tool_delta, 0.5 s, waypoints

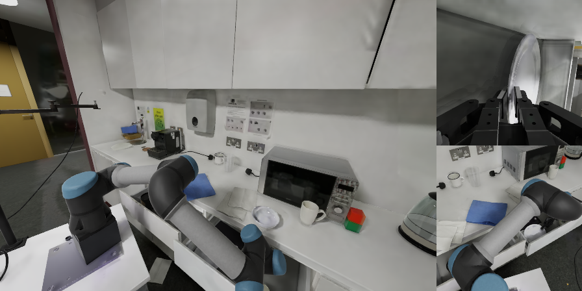R 43 745 487, -71 60 38, -53 -80 28, 8. Camera 585, 1 31 95, 100 -3 0

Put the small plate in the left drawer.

R500505492500500500492
